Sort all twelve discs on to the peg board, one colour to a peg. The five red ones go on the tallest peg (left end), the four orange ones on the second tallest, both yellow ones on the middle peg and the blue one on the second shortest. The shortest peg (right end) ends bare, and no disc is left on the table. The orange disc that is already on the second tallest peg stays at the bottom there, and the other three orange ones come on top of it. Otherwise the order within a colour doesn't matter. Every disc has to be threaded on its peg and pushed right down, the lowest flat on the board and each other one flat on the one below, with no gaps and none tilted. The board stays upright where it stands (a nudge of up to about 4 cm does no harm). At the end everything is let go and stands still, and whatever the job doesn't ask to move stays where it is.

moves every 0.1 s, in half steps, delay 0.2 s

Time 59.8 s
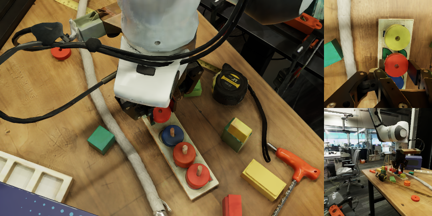C562 R499634318500600501586500550036e559504398

R510476477
R525476452
R539472431
R534476439
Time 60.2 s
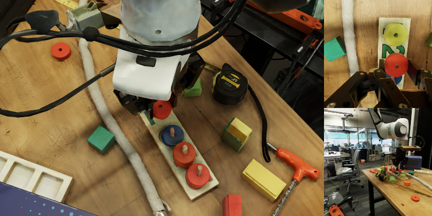C562 R500630318500600501586500551036e560503399

R537476429
R537480427
R535482423
R526488434
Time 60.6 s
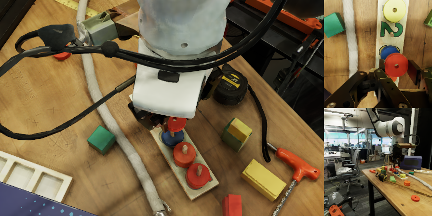C562 R506625310500600500585500553036e562503398

R522498440
R515506447
R513510451502506500490
R510510455
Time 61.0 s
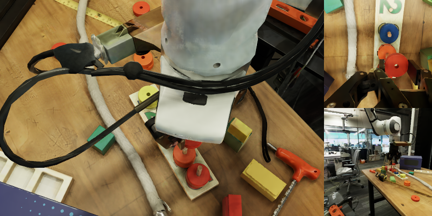C562 R511622301501600499585500553036e563503396

R508510459
R506508462
R503508470
R503510472
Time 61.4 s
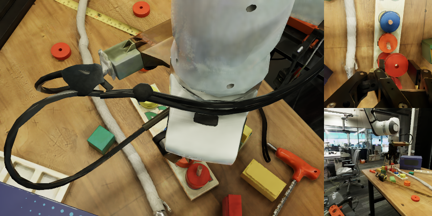C562 R514623297501600500585499552036e562505393

R502514474502504504490
R503516472502504504490
R502516474502504504490
R498514478502504504490
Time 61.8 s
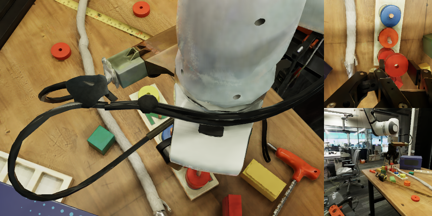C562 R515623295502600500585499552036e562506392

R496512482502506504490
R494508483500506504490
R492508483500506504490
R494506483500504504490
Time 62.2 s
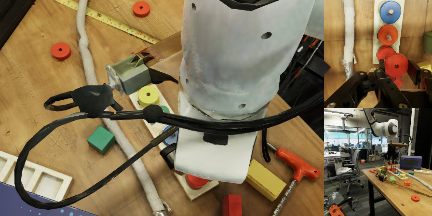C562 R516624294502600500585498552036e562506391

R494506483500504504490
R493508485
R495506489
R497504494
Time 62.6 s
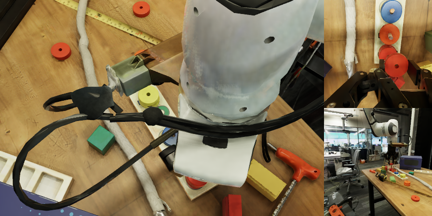C562 R515624293501600500586499551036e562507390

R496502496
hold
hold
hold
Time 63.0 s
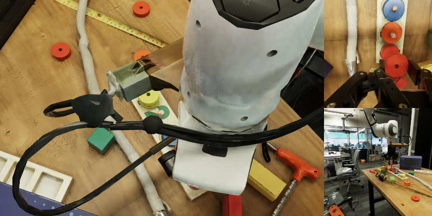C562 R515625292500600500586499551036e561508389

hold
hold
hold
hold
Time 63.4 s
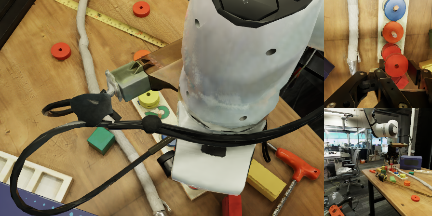C562 R515625291500600500586500550036e561508389

R502502504
R502504504500502500490
R502506504
R502506504
R502506504
R502506504
R502504504
R502504502
hold
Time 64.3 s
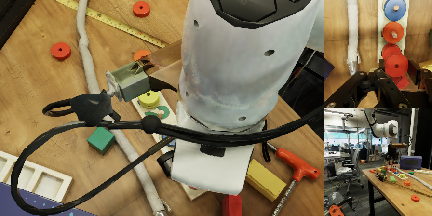C562 R515626292500600500587500550036e561508389

hold
R500502500
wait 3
R500502500
hold
R500504500
hold
hold
R500504500
R500506500
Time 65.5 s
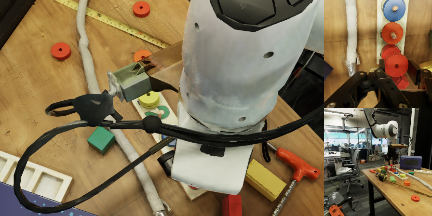C562 R515627292500600500587500550036e561508389

R500508500
R500514500
R500516500
R500514500
R500514502
R498516502
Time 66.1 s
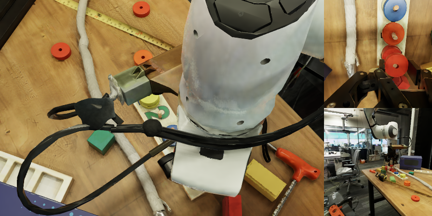C562 R515628292500600500587500550036e560509389

R498512502
R498514502
R498514502
R498512502
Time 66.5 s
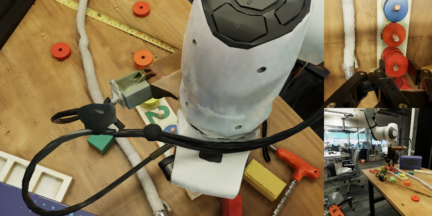C562 R515631292501600500587500550036e560509388

R498514502
R498516502
R498512502
R496508502
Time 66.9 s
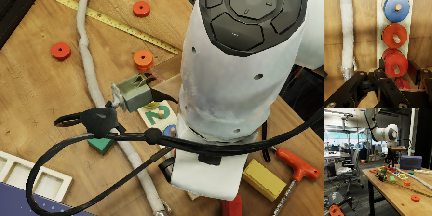C562 R515633292501600500587500550036e559510387

R496504500
R496504500
R496504500
R496504500
R496504500
R496504500
R498504502
R498504502
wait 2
R500504500502500500521
R500504500502500500521
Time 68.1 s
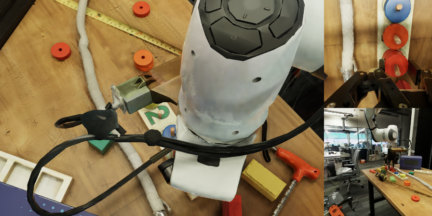C562 R515634292500600499587500550036e559510387

R500502500502500500520
R500498498500500500512
R501490494
R503486494
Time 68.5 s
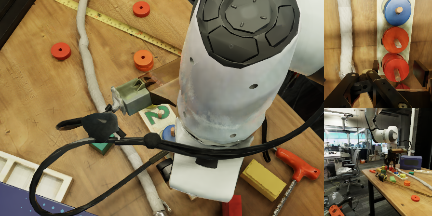C562 R515636293500600501587499550054e559511386

R503486494
R502490498
R504492502
R504494504
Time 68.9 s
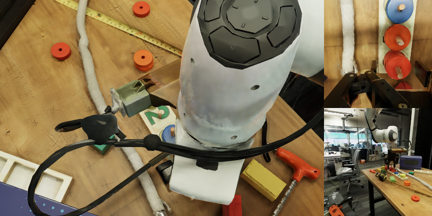C562 R514635292500600500587500550056e559511386

R503496506
R503496506
R503484508
R501472510
R487470537
R474472564
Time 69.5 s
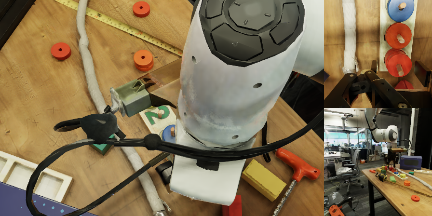C562 R514634291499600499587501550056e559511386

R474482566
R469492579
R471500580502494496500
R473504578500492496500
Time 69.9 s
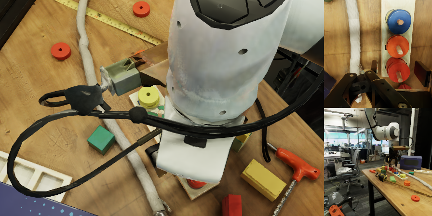C562 R510630296498600500588501548056e560508390

R480504562498494496500
R488516543496494496500
R496524526496494498500
R501530514496494498500
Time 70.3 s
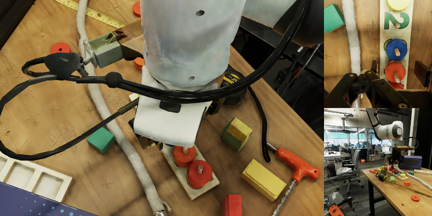C562 R505630307499600502588500548056e559506394

R501532510496494498500
R497528506494494497500
R496528502494494499500
R494530499494496499500
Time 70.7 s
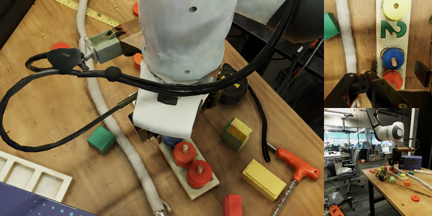C562 R505633310500600502587499549056e559505395

R496532498496496498500
R494534495496496498500
R494530495496496498500
R495524493496496498500
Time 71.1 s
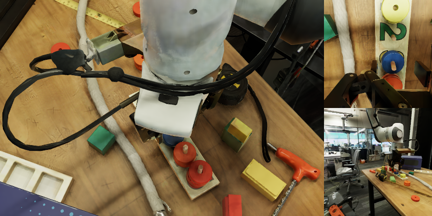C562 R505635310499600502587500549056e559506394

R495520493496496500500
R493516493496496500500
R493514493496496500500
R494514495496496500500
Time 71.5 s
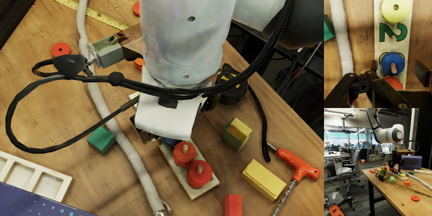C562 R505637310500600502587499549056e558506394

R494514495496496498500
R496510498
R498506498
hold
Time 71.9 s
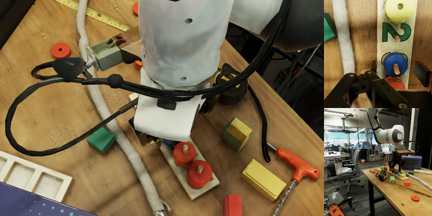C562 R505638310500600501587500550056e558507393

hold
R502496498
R502496498
R502496498
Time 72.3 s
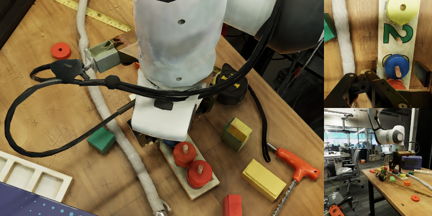C562 R504639310500600500586500550056e557507393

R502496498
R500496498
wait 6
R502500502500500500463
R502500502500500500463
R502500502500500500466
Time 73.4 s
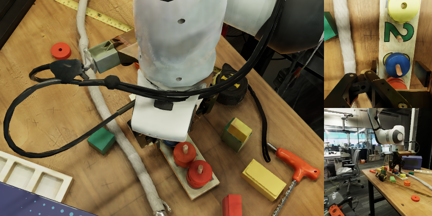C562 R504639309500600500586500550055e557507393

R502500502502500500475
R502500502502500500483
R502500502502500500483
R502500502502500500483
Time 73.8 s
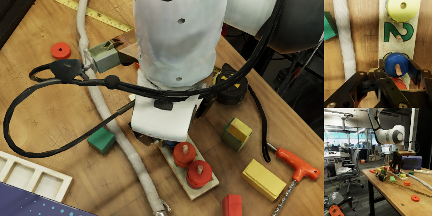C562 R504639309500600500586500550036e557507393

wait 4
R503492506
R505486509
R505478509
R503470506
R501462506
R502458504
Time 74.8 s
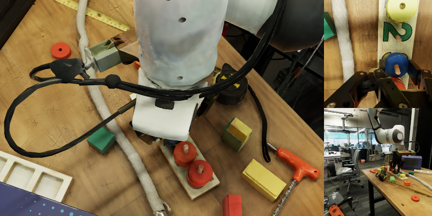C562 R505638310501600501586499551036e558507394

R498448500
R496440498
R489454507
R482472518
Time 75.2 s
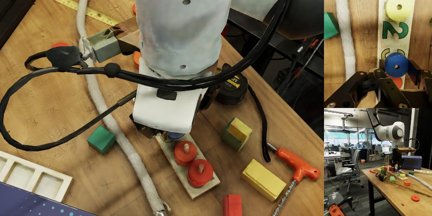C562 R505632310501600501586499551036e559505396

R477492532
R474506542
R476510544
R480508540
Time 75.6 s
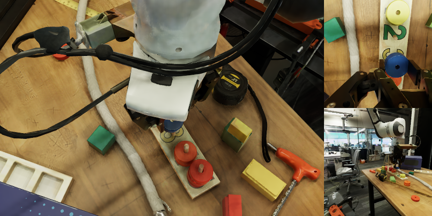C562 R503628312500600501586499550036e560503398

R483504533
R488500521494498501490
R493504511494498501490
R495510506494498503490
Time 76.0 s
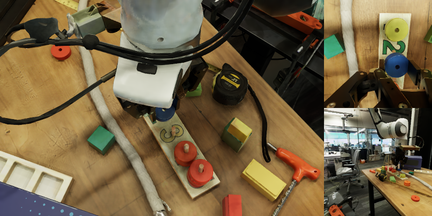C562 R500629317501600503587498550036e559503399

R496514504494498503490
R494518501494498503490
R492518499494498503490
R490514497494500503490
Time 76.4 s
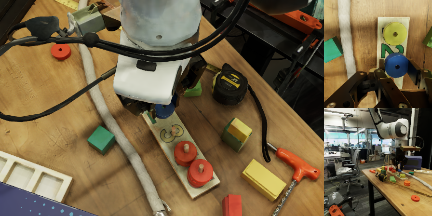C562 R500631319501600503586497550036e559503399

R490510497494500503490
R488510495494500503490
R488508495494500503490
R488508495494500503490
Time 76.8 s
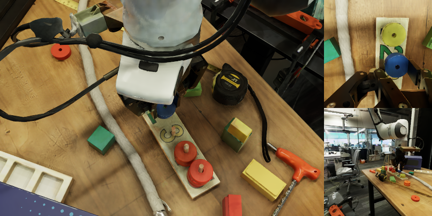C562 R501631319501600503586497550036e559503399

R492508497
R496506498
R498504498
hold
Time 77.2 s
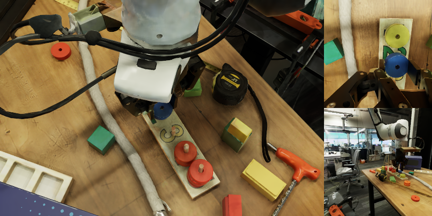C562 R500632319500600501586500550036e559503399

hold
hold
hold
R504502500
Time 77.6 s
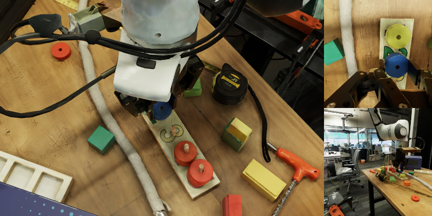C562 R500632319500600500586500551036e559503399

R506504503
R506504503
R504504502
R502504502
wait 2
R500502502
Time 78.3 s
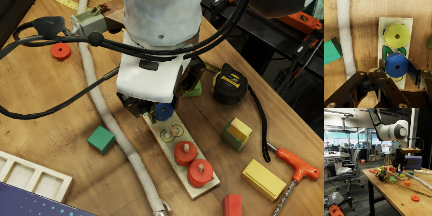C562 R500633319500600500586500551036e559503399

hold
R500502502
hold
R500502500
hold
R500502500
hold
R500502500
R500502500
R500502500
R500504500
R500504500
R500506500
R500508500
R500512500
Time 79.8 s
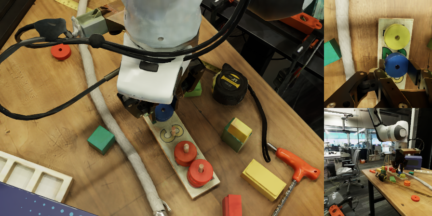C562 R500634319500600500586500551036e559503399

R500514500
R500516500
R500518500
R500518500
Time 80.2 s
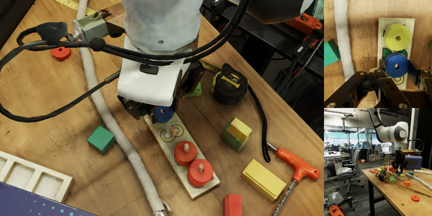C562 R500636319500600500586500551036e558504398

R500518502
R500512502
R498508502
R498504500
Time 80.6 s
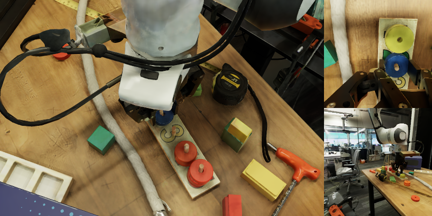C562 R500638319500600500586500551036e557505397

R498504500
R498504500
R498504500
R498504500
R498504500
R498504500
R498504500
R498504500
R498504500
R498504500500502500521
R498504500500502500521
R500504500500502500520
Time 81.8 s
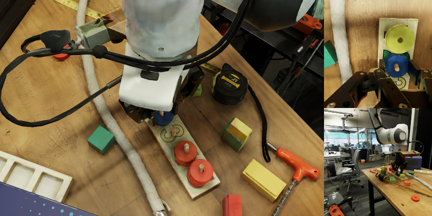C562 R500639319500600500586500551036e557505397

R500500500500502500512
R500492500
R500490500
R500490500
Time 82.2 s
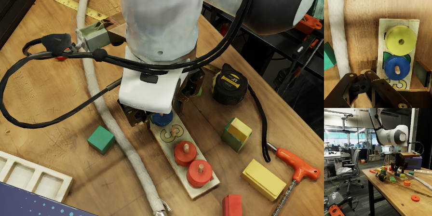C562 R500640319500600500586500550056e557506396

R500490500
R500490500
R500492500
R502492502
